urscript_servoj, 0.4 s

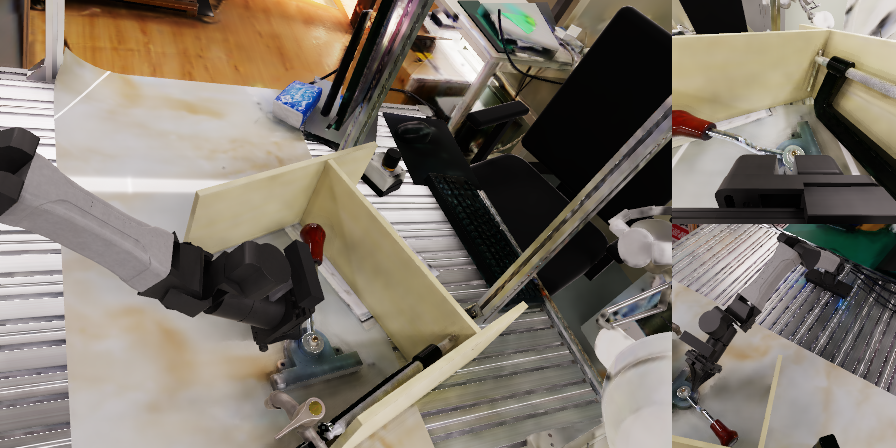R joints -12 147 113 6 -9 -4, 663 -118 34, 89 -3 -45, -4 -100 0, 0. Camera 325 -509 765, 45 57 -68, 89 -30 34
servoj([-0.2094, 2.5596, 1.9780, 0.1045, -0.1543, -0.0773])
rq_move(255)

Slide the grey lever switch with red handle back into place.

servoj([-0.2298, 2.6080, 2.0767, 0.0535, -0.1792, -0.0848])
